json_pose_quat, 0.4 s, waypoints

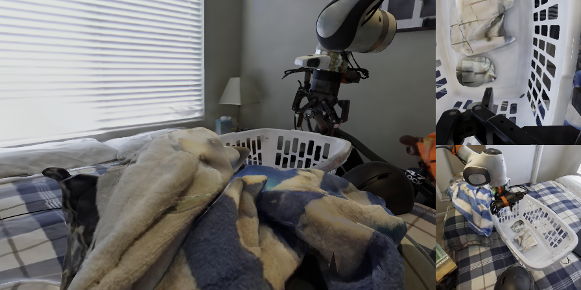R 438 -393 319, 13 -4 -99, -92 36 -14, 89. Camera 454 444 484, 30 -92 -25, -95 -31 1
{"arm": {"position": [0.438, -0.393, 0.319], "rotation": [0.043, -0.561, 0.825, -0.054], "gripper": 0.089}}

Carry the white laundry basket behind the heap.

{"arm": {"position": [0.364, -0.412, 0.310], "rotation": [0.048, -0.567, 0.819, -0.069]}}
